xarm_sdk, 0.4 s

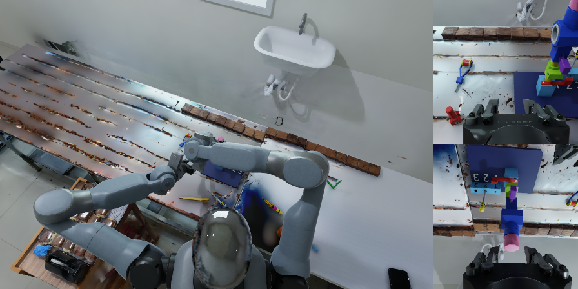R 546 30 279, 67 -22 -71, 31 95 0, 41. L 506 152 131, 66 -26 -71, -36 -93 0, 43. Camera -125 12 1229, 56 2 -83, 7 -100 2
right.set_servo_cartesian([546.4, 29.6, 279.1, 179.8, 44.4, 161.8])
right.set_gripper_position(335)
left.set_servo_cartesian([506.4, 151.9, 130.8, 179.9, -44.8, -21.1])
left.set_gripper_position(353)

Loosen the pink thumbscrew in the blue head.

right.set_servo_cartesian([549.9, 29.8, 276.0, 179.9, 45.2, 161.9])
right.set_gripper_position(343)
left.set_servo_cartesian([506.3, 152.1, 130.6, 179.9, -44.8, -21.1])
left.set_gripper_position(359)
